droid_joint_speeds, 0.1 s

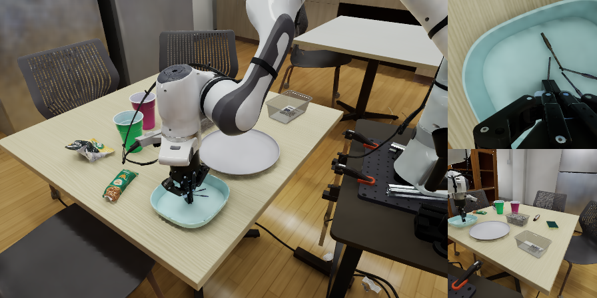R joints -7 52 37 -105 -47 139 -97, 544 303 18, 0 0 -100, -46 -89 0, 3. Camera 215 790 583, 35 -74 -58, -91 -42 -1

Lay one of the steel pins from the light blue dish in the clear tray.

[-0.06, -0.13, 0.08, -0.09, 0.08, -0.05, -0.02, 1.00]
